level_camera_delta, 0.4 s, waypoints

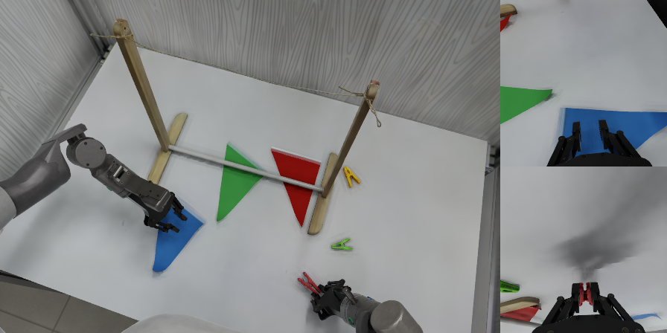R 150 863 75, -30 91 30, -71 0 -70, 15. L -165 847 227, 62 69 -37, -50 -1 -87, 25. Camera 897, 0 92 40, 100 0 0

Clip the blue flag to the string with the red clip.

R500495500501499499496 L509488517500507498501
